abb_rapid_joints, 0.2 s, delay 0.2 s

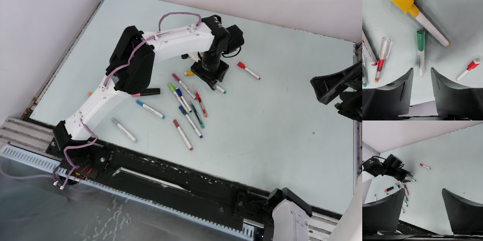R joints -24 48 55 -33 -38 8, 268 -310 298, 90 27 -35, 12 -91 -40, 89. L joints -41 148 132 -69 -6 -108, 389 -52 23, 13 1 -99, 92 -38 11, 39. Camera -80 -67 712, 38 12 -92, 30 -96 0
T_ROB_R: MoveAbsJ [-24.1,48.0,54.8,-33.5,-37.9,7.9], vmax, fine, tool0;
T_ROB_R: g_MoveTo 89.0;
T_ROB_L: MoveAbsJ [-40.7,148.3,131.8,-69.2,-5.6,-107.9], vmax, fine, tool0;
T_ROB_L: g_MoveTo 39.3;

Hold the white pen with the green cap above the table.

T_ROB_L: MoveAbsJ [-40.8,148.5,130.1,-67.7,-5.6,-108.2], vmax, fine, tool0;
T_ROB_L: g_MoveTo 39.4;
